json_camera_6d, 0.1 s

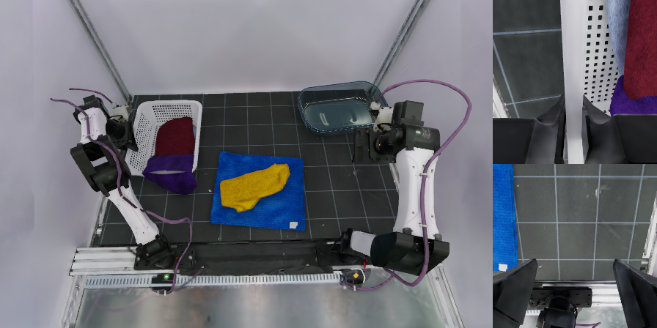R 378 -16 826, 0 0 100, 100 -3 0, 86. L -437 -63 1047, 24 21 95, 97 -14 -21, 13. Camera 954, -1 -50 -87
{"right": {"position": [0.378, -0.016, 0.826], "rotation": [-0.027, -1.000, 0.005, 1.000, -0.027, -0.004], "gripper": 0.086}, "left": {"position": [-0.437, -0.063, 1.047], "rotation": [-0.088, -0.968, 0.235, 0.968, -0.139, -0.210], "gripper": 0.013}}

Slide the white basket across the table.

{"right": {"position": [0.378, -0.016, 0.826], "rotation": [-0.028, -1.000, 0.004, 1.000, -0.028, -0.004], "gripper": 0.086}, "left": {"position": [-0.449, -0.064, 1.049], "rotation": [0.087, -0.968, 0.234, 0.968, 0.027, -0.248], "gripper": 0.000}}
